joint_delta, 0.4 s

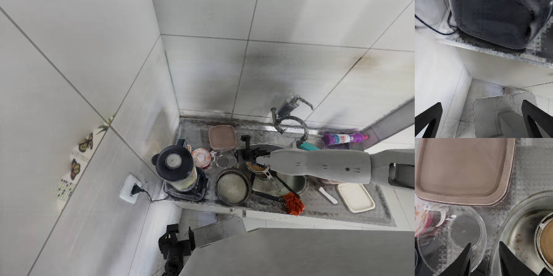R joints -31 -58 80 102 -99 -3 -33, 469 -209 235, 53 20 -82, -3 -97 -26, 32. L joints -57 10 -9 -124 3 26 -6, 189 168 257, 64 -9 -76, -13 -99 1, 89. Torso joints -46. Base. Head -15 61. Camera 175 43 1035, 48 -12 -87, -26 -97 0

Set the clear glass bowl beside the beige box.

R513516484490508521505501 L500500500500500500500499 B500500500
